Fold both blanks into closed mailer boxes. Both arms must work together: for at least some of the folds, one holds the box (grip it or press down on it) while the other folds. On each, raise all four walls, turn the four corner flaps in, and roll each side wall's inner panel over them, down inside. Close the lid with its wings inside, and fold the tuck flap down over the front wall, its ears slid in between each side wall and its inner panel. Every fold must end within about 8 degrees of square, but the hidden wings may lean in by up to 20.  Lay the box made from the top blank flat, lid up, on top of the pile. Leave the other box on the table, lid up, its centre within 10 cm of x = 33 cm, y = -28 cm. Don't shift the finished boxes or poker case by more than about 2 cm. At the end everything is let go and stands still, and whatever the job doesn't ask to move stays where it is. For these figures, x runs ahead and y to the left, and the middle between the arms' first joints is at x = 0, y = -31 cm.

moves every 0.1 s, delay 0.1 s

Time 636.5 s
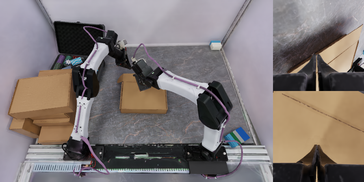C560 R502688365479583552593501536000 L485691401561578513579439493000

R533484506489505511500 L478483482501493513500
R523483502491502511500 L477484480502496513500
R526482505491503512500 L474479481506497513500
R528482507490504512500 L472476486510498513500
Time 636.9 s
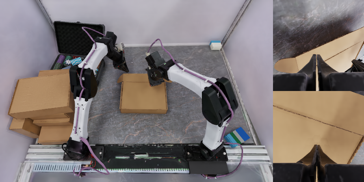C560 R515690368479589541596511526000 L480691395552585511585447501000

R523481506492502511500 L473482486508499512500
R527482510491503511500 L470487487508500512500
R527487510490502511500 L466491488509501512500
R522491507490501510500 L466496487507501511500
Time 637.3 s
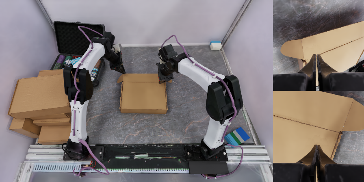C560 R526688372475591534597521515000 L475689389545588512589454501000

R526496507488501509500 L464495487507501511500
R525497504488500509500 L467492491509501510500
R523495505489500509500 L468493489508501510500
R514493501493498507500 L475491493508501509500
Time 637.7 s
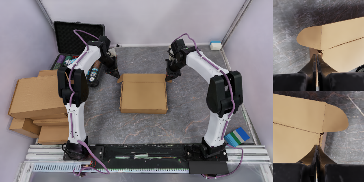C560 R537689376470592524595530504000 L466692383539591510592461502000

R511493499494498506500 L483489500509502507500
R507492499496497506500 L488489503508502505500
R506491501496497506500 L491490503507501505500
R508492502497498506500 L491490501506501504500
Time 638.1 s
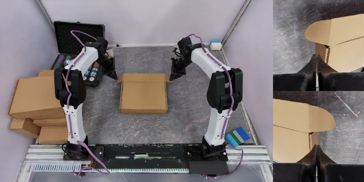C560 R542690377467593517594534499000 L463692382537592512593463500000

R508492502497498505500 L491490501506501504500
R505492500498497504500 L493490501506501503500
R503491500498497504500 L495491502505500503500
R503492500499497504500 L497496502503500502500
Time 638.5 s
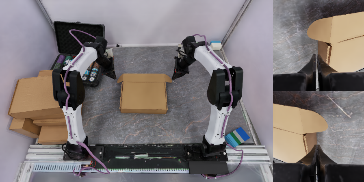C560 R546691379465592514593536495000 L462690382534593515594466498000

R503492501499498504500 L498501501
R501491500500497504500 L500505500
R498491500501497504500 L501505499
R496490499502496503500 L501504499
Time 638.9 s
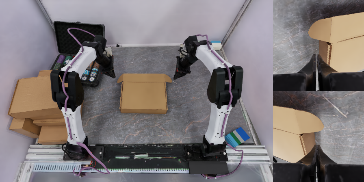C560 R548691379464592512592537493000 L461688383533593518594467497000

R495490499502496503500 L501504499
R496490499502496503500 L501504499
R496490500502497503500 L501504499
R496492500502497502500 L501504499
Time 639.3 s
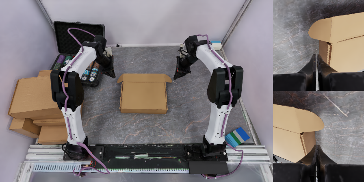C560 R548690379462592511592539494000 L461688383533593518594467497000

R497494500502498501500 L501504499
R498495500 L501504499
R499496500 L501504499
R500496500 L501503499
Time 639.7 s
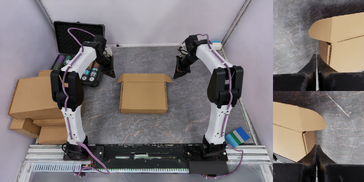C560 R547690379461591511592540496000 L461688383533593518594467497000

R500496500 L501503499
R500496500 L501503499
R500496500 L501503499
R500496500
R500496500
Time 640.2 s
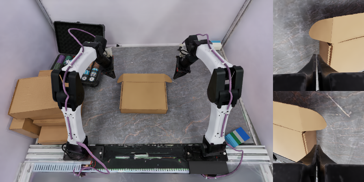C560 R547690379461591511592540496000 L461689383533593517594467497000

R500496500
R501497500
hold
hold
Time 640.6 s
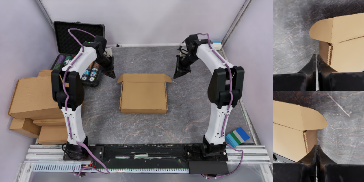C560 R547688379461591512592540497000 L461689383533593517594467497000

R500502500
R500503500
R500502500
R500503500
R500503500
R499508489497500503500 L501505489500499496500
R497514477495499506500 L502511477501499493500
R495519466493498509500 L503514467501499491500
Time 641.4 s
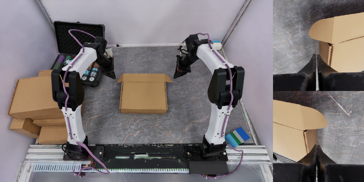C560 R547689377460591511591540496000 L461692380534593514594466498000

R493518464494497511500 L504500472507498489500
R490519479498497515500 L509494493512497485500
R488524491502498519500 L513499506513497482500
R486528500504499520500 L515508514511497481500
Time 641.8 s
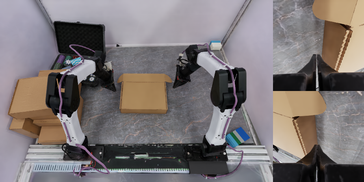C560 R546696366453588502588547493000 L461701367541591510591459501000

R486529502504499520500 L514513513508498483500
R486525505504498517500 L513510513507499485500
R485520505504498513500 L514505513506499489500
R486518503502498509500 L513503511505499493500
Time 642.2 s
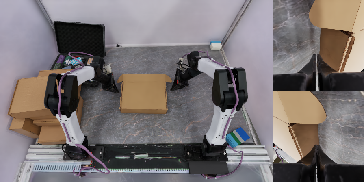C560 R543701366440580505580560494000 L464706367553584515584446500000

R486517500500498506500 L513501509504499495500
R486515499498499504500 L513500507503499497500
R487515497497499503500 L511500505502500498500
R486515495496499503500 L513500503
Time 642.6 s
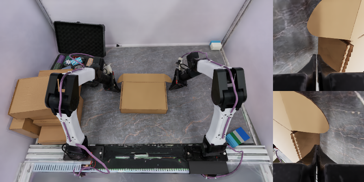C560 R541703368437577508578563497000 L466707369556581518582443500000

R486514494496499503500 L514500502
R488514494496499503500 L511499502
R488514493495499503500 L511499503
R487514493495499502500 L511498503
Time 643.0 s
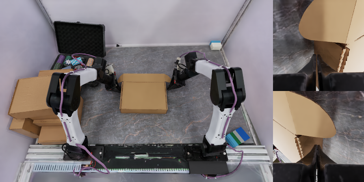C560 R539703368437577509577563498000 L469707369556581517582443500000

R488514493495499502500 L510499503
R490514493495499502500 L508499503
R493514494495500502500 L506499504
R494514494496500502500 L505499504
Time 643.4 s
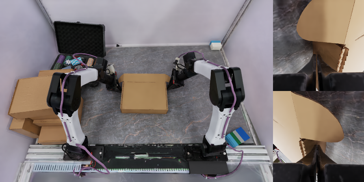C560 R537703368437577508577564498000 L470707369557581517582443500000

R494514494496500502500 L505499504
R494514494496499502500 L505499504
R494512495496499502500 L505499504
R494508495497499502500 L505498503
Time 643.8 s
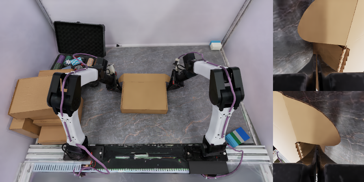C560 R537706368437577507577564495000 L470708369556581518582443501000

R494502496 L505497503
R495498498 L505497502
R495498498 L505497502
R495497498 L505497502
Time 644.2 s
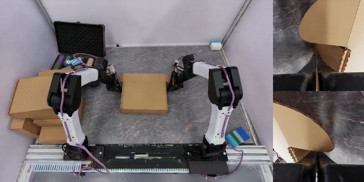C560 R537707367437577506577564495000 L470708369555581518583444501000

R495497498 L505497502
R495497498 L504497502
R506495497 L494494501
R517492496 L484492501
R522484496 L480483501
R527475498 L476474501
R531468500 L475466501
R534461505502501497500 L473459502
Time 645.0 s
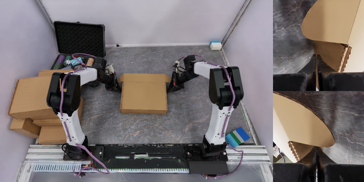C560 R538706365433574503574567494000 L468707369557581517582442501000

R530464520505500497500 L478462513
R525469531505500496500 L482468523
R521477539505500496500 L486476532
R520489540501501496500 L486489533
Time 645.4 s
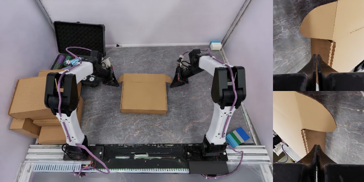C560 R542697371433574505574568497000 L466697376558579520581442498000

R519508525497501496500 L486510518495500501500
R518518514497502496500 L487521506494500501500
R514519504498502496500 L489521497495500501500
R510516503500502496500 L493517497
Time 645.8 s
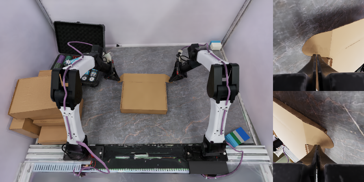C560 R542699379432573504573568497000 L466699384558579519581441498000

R507516504501502496500 L495516498
R506518505500502495500 L496516499
R506516505500502495500 L495516497
R505515504500502495500 L498515495
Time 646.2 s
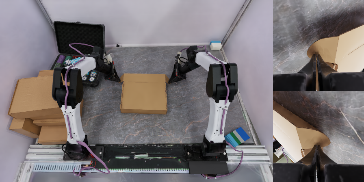C560 R540703379432573503573568496000 L467703385558579519581441498000

R507512504501502495500 L498513494
R507511504501502495500 L499511495
R507511504501502495500 L499511495
R509510504500503495500 L496510495497498501500
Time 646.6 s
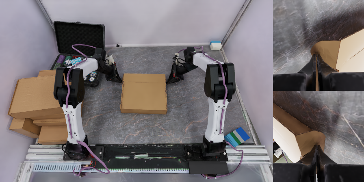C560 R538705379432573504573568497000 L469705385558579519581441497000

R509510504500503495500 L496510494497498502500
R509509504500503495500 L496510494497498502500
R510508504500503495500 L495509494497498502500
R511507504500502495500 L493509495497498502500
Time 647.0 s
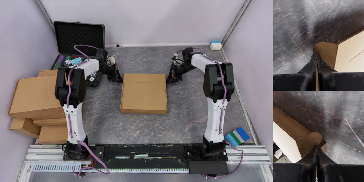C560 R536705379432573504573568497000 L471706385559578519580441497000

R513507504500502495500 L490508495497498502500
R515506504500502495500 L488508495497498502500
R515505504500503495500 L488508495497498502500
R515504504501503495500 L488508495497498503500
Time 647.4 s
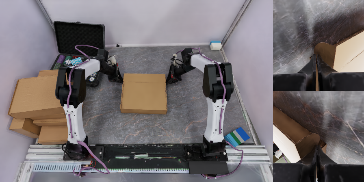C560 R535706379432573503573568496000 L472706384559578519580440497000

R514504504501502495500 L489506496497498502500
R512503503501502495500 L491504497498499502500
R511502503501502496500 L492503498
R508501502501501497500 L493503498
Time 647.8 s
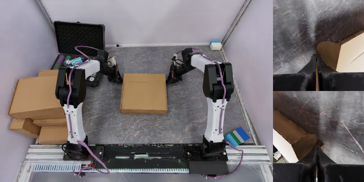C560 R537707380434575504575566496000 L471707384559579519581441498000

R504500501 L495502498
L498501498
R498498500
R498497500
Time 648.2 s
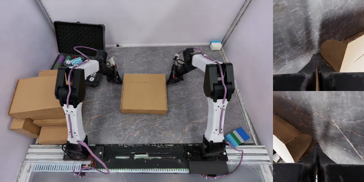C560 R539708380436576505576565495000 L470708383557580518581442500000

R498497500
R498497500
R499497501
R499497501
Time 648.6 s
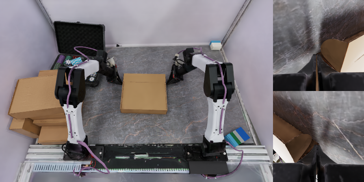C560 R539708380436576505576565495000 L470708383557580517581442500000

R499497501
R499497501
R499497501
R500498501
R499498501
R499498501
R499498500
R500498501
R500498501
R506494502 L494498499
R513490503501500501500 L488496496
R518486505 L485482495501500504500
R523482508 L484468493501499509500
R521482507 L487458492501500511500
